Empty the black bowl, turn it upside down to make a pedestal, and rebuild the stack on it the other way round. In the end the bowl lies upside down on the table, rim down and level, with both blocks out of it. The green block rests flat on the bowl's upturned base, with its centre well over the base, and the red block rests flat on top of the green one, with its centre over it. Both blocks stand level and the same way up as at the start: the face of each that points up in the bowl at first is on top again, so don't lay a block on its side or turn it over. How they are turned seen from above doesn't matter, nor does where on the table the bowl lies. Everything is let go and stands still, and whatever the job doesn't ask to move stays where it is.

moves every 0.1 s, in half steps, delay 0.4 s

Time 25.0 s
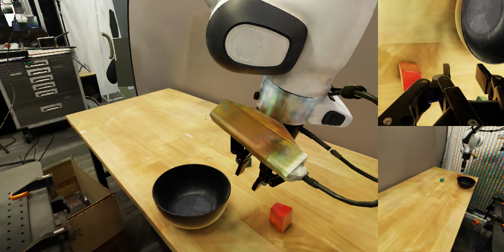C525 R524576344479595525439468572034e433454329

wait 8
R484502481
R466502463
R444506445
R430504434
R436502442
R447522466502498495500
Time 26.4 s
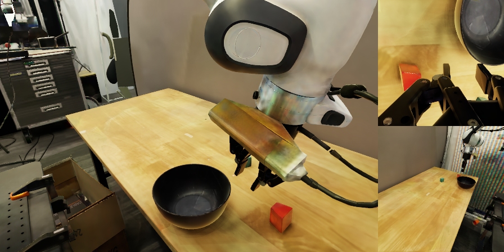C525 R523576342479595525440468573034e432453329

R457544490501498493500
R469562509501498493500
R476566519501498493500
R486562520501496493500
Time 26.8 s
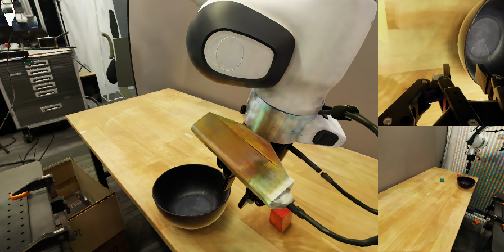C525 R514578333477594525441466573034e430450327

R496546515499496494500
R502540513499496494500
R505536511499498494500
R505534511501498493500
